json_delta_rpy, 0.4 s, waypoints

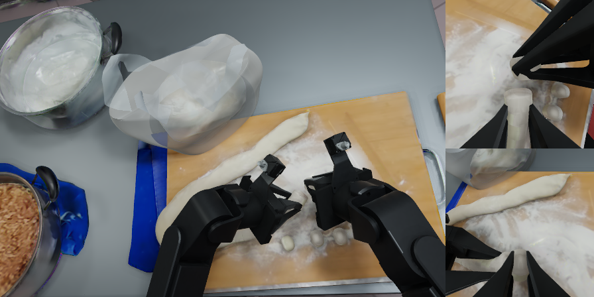R 549 87 86, 38 67 -64, 60 -71 -38, 13. L 516 118 59, 39 -61 -69, -65 -71 26, 21. Camera 358 17 747, 31 33 -89, 23 -94 -27

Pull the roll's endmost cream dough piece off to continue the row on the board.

{"right": {"position": {"x": 2.0, "y": -2.0, "z": 2.2}, "rotation": {"roll": -0.4, "pitch": -0.4, "yaw": 0.1}, "grip": 0.12}, "left": {"position": {"x": 0.0, "y": 0.9, "z": -1.9}, "rotation": {"roll": 0.1, "pitch": 0.3, "yaw": 0.3}, "grip": 0.20}}
